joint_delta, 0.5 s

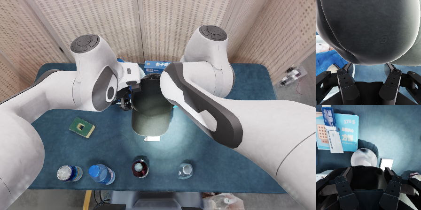R joints -29 10 44 -118 3 126 47, 553 -86 249, -2 16 -99, -98 -18 -1, 60. L joints -2 1 -10 -127 -11 132 28, 528 105 249, 5 -16 -99, -98 -18 -2, 59. Camera 237 -16 865, 40 1 -92, 4 -100 1

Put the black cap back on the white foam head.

R525564498498483554504499 L491523485472467565494501
